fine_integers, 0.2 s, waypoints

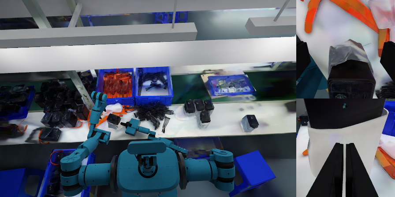R 495 226 116, 39 91 -13, 92 -39 1, 2. L 552 386 202, 2 4 -100, 92 -39 0, 72. Camera -167 -8 1470, 56 -1 -83, -4 -100 -2
49493,22590,11553,-16046,-10787,-14247,207,55180,38550,20229,-25973,-17295,-561,7200

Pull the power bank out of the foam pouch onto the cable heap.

49493,22590,9953,-16161,-10654,-14341,0,55150,37751,19629,-26042,-17093,-424,7200
